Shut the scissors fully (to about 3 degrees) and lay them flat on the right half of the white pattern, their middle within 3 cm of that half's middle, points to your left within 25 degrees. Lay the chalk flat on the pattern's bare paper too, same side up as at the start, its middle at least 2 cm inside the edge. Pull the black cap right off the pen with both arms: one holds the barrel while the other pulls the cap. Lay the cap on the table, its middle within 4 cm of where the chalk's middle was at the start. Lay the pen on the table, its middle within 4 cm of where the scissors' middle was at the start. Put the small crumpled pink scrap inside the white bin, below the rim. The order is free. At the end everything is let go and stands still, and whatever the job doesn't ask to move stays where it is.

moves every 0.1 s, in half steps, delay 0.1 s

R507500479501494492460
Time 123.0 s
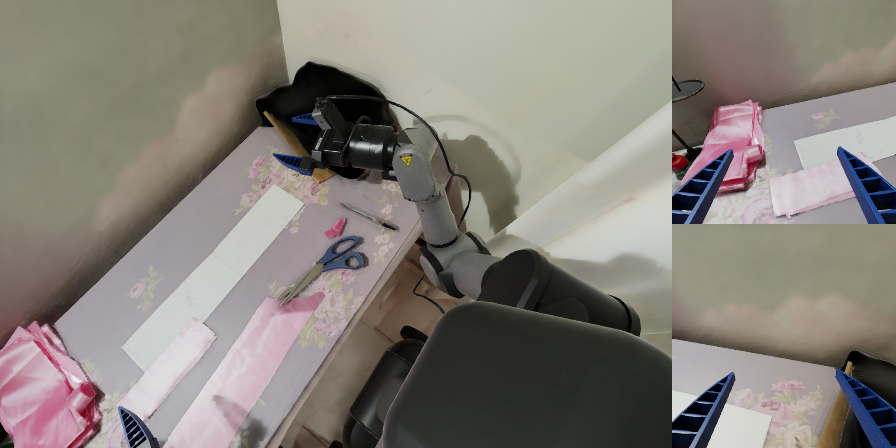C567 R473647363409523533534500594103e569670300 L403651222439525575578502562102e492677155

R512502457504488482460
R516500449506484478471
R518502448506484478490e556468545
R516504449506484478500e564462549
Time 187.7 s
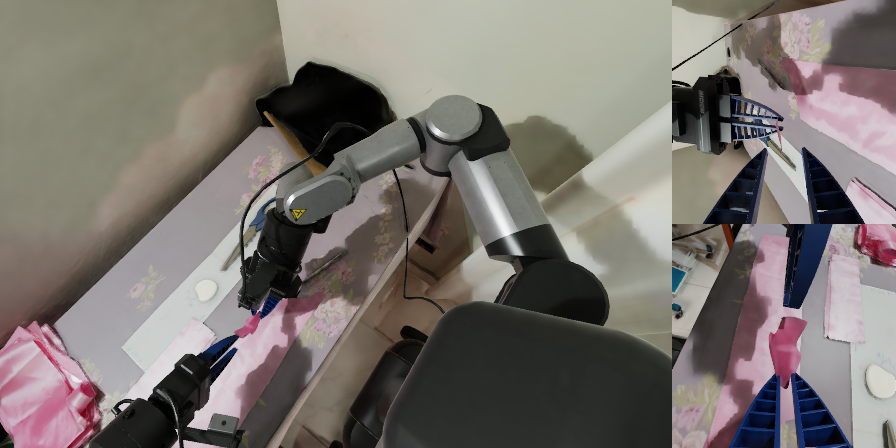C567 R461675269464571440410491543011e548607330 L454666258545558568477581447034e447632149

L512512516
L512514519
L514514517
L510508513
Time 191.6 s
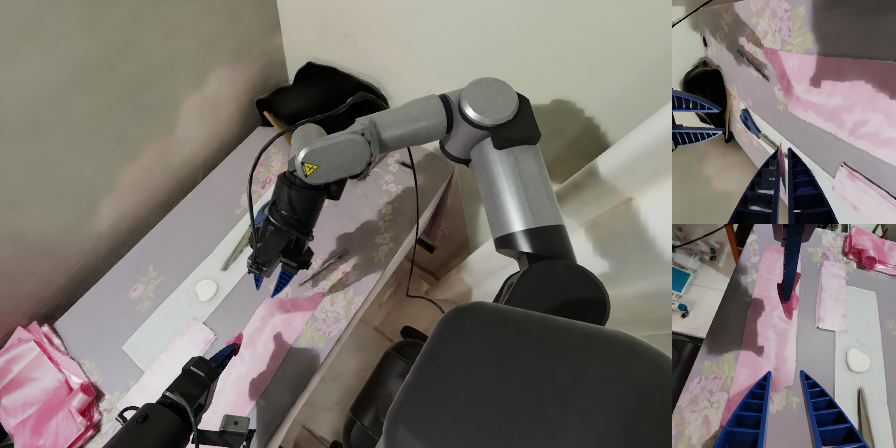C567 R468658281464571440410491543029e557601333 L450667252529568567466573441006e448625143

R501488507 L484506469496496511495e513490475
L478510459494496515495
L474512450494494518495
L474514450495494516495
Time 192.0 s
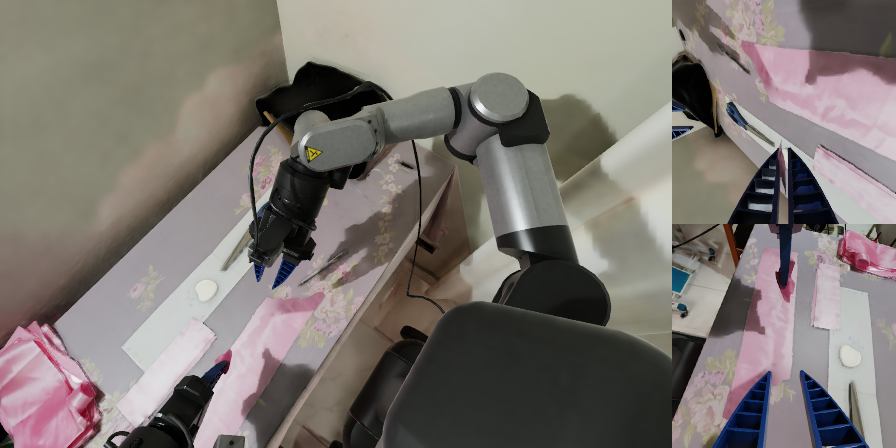C567 R468656283463571440410490543029e559599333 L446668245520573566461567437006e452619136

L474516447494494518495
L474516447494494518495
L474516447494494518495
L475516446492494516495
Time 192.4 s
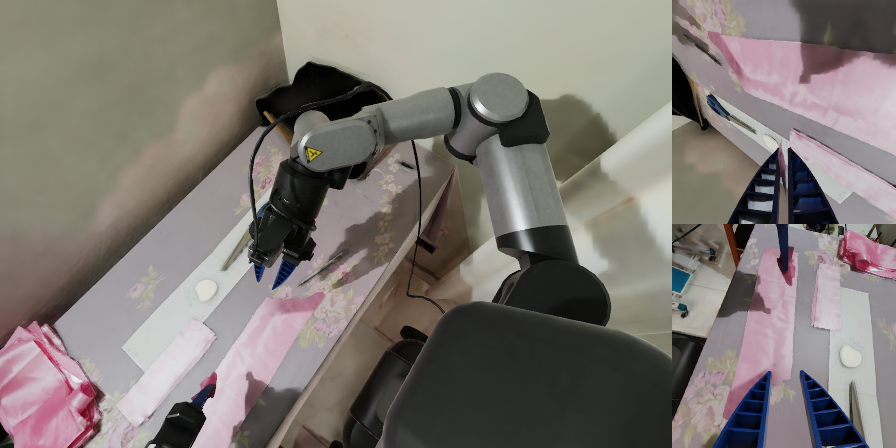C567 R468657282464571440410490543029e559599333 L440670234507577564456560433006e458609128

L478516446492494516495e533458474
L480518445492494516495e536522465
L479516443492494516495
L477512447494494515495
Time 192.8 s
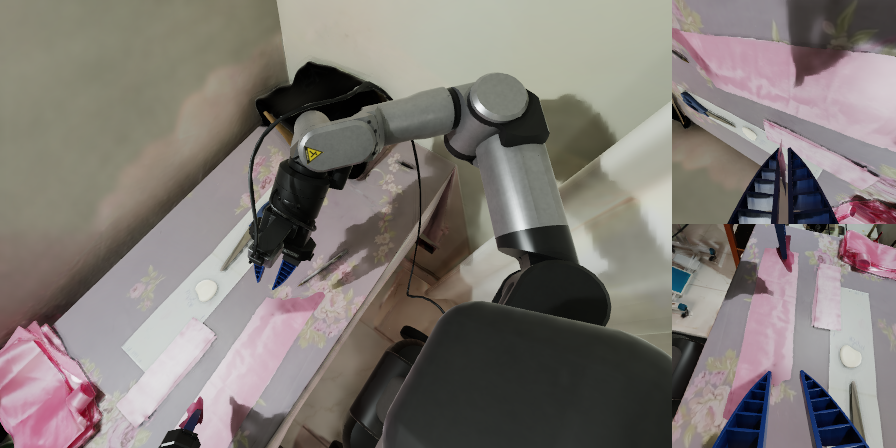C567 R468657282464571440410490543029e559599333 L435673223494580559451550428006e465606122

L478510449495492516495
L479510448496492518495
L481508446495494516495
L480508445494494515495
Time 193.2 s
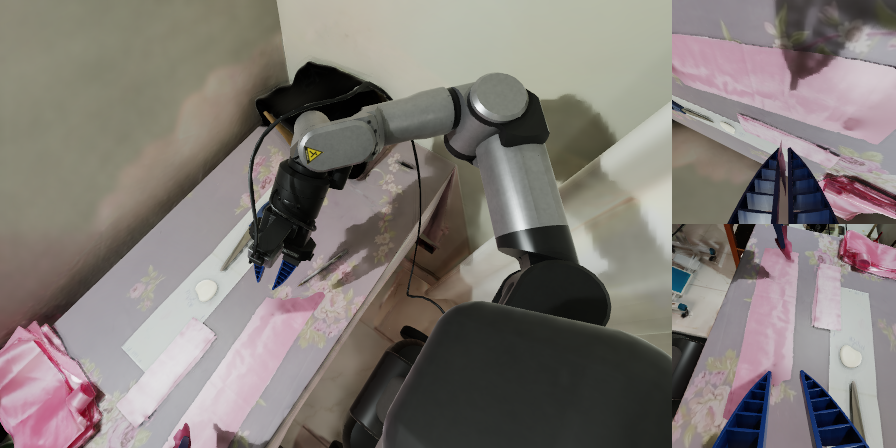C567 R468657282464571440410490543029e559599333 L430675212482581556448541425006e474615116

L481508446493496511495
L483508445492496506495
L480508445492496506495
L483508445492496506495
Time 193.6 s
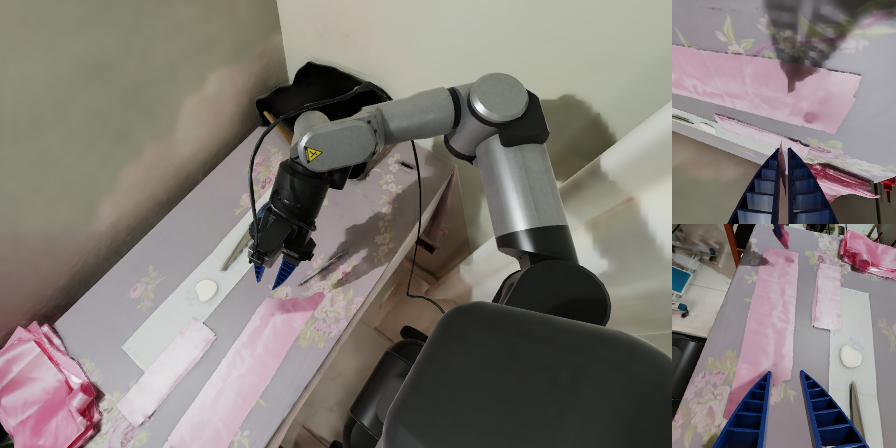C567 R468657282464571440410490543029e559599333 L426676202475582551447533422006e482619112

L481506444491496505495
L483506442491496505495
L484506444492494506495e532522493
L486506443492494506495e532522493
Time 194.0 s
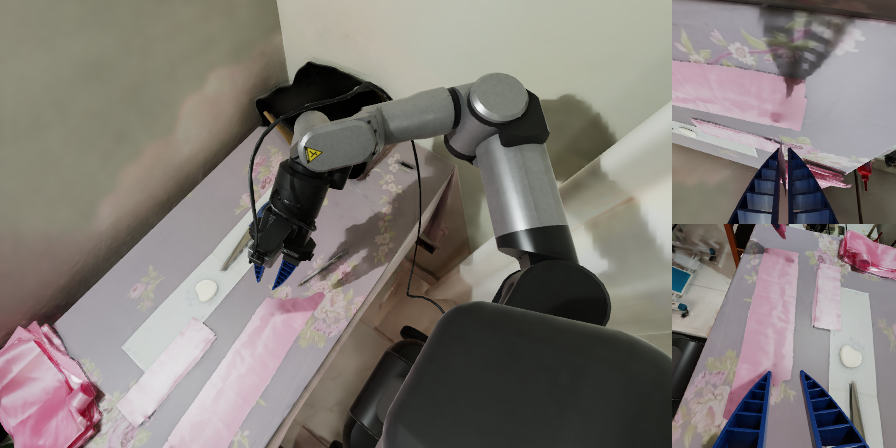C567 R468657282464571440410490543029e559599333 L423677190470584545448525418006e488621110

L484504444492496506495
L485504441492496506495
L486504440492496506495
L486504440491496505495
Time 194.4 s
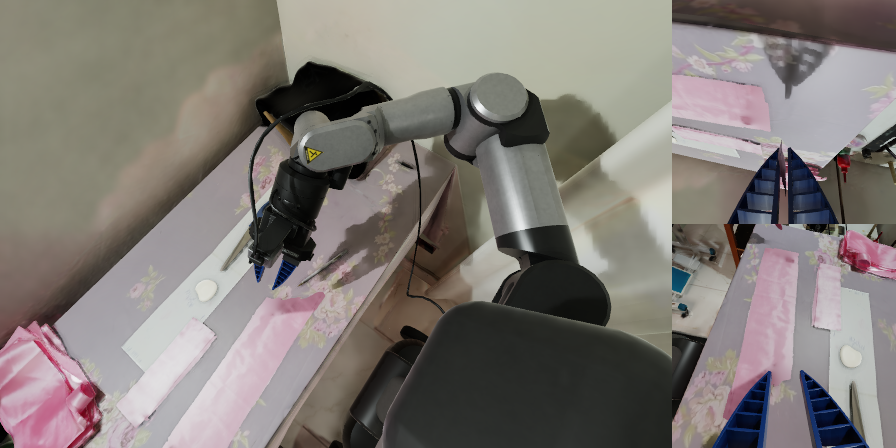C567 R468657282464571440410490543029e559599333 L420678179465585540449518416006e494624109

L487506441489496506495
L487504441491496507495
L489504440492496506495
L486504440491494505495
